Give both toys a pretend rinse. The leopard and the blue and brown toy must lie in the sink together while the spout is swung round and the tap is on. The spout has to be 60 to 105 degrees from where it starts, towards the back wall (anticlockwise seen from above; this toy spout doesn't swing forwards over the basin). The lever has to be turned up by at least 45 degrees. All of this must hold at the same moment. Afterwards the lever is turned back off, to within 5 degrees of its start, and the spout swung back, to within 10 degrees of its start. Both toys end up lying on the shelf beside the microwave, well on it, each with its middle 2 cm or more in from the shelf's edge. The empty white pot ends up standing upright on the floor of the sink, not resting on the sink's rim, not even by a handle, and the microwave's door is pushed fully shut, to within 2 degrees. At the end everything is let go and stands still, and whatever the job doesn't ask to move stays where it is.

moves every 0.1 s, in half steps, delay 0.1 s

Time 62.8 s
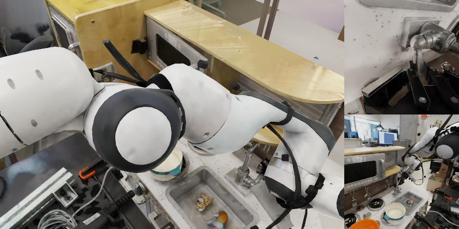C544 R570685375483572567442438552020e481572321

R498528492
R498526492
R498524492
R497524490
R497522490
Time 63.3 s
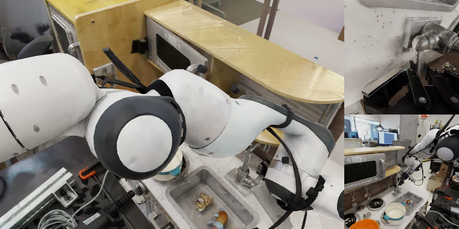C544 R570685376482572567442437552020e481574320

R497522490
R497522490
R497522490
R497522490
R497522490
R497520490
R497520490
R496520491
R497520490
R499510496499496496528
R500500500499496496528
R500496500499496496528
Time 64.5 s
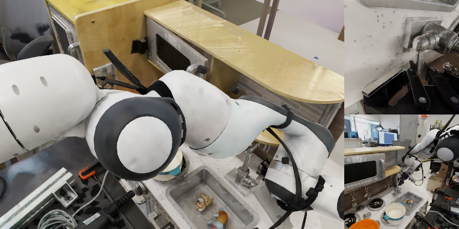C544 R570686375481572567442437552029e481575320

R505486503499498496519
R515470494500498494509
R522458482
R533438467
R539422452
